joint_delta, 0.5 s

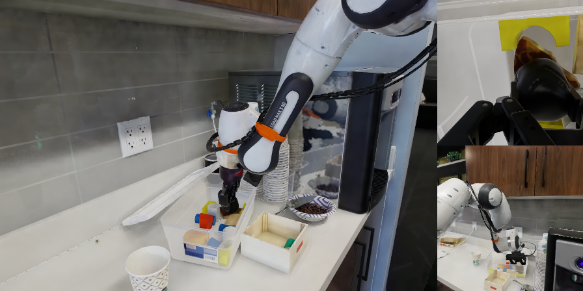R joints -12 39 6 -111 -35 161 5, 663 -57 43, 22 -16 -96, -30 93 -22, 44. Camera 113 550 488, 67 -69 -29, -72 -69 -3

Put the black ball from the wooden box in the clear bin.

R500498500497500500500516
